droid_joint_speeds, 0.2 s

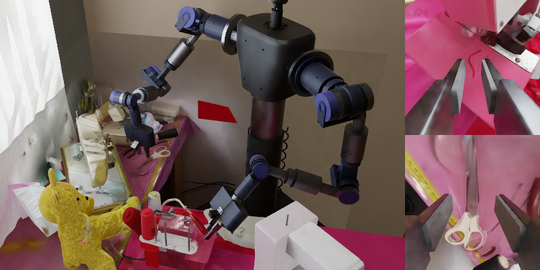R joints 116 -64 -104 -91 35 118 8, 375 -357 65, -13 -6 -99, 38 -93 0, 43. L joints 94 94 -64 -111 24 71 -30, 443 265 113, 66 -12 -74, -18 -98 0, 17. Camera 1116 1241 1359, -46 -69 -56, -83 56 0

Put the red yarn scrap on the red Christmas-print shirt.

[0.00, 0.00, 0.00, 0.00, 0.00, 0.00, 0.00, 0.53, -0.05, -0.07, -0.03, 0.07, -0.14, -0.08, 0.06, 0.84]
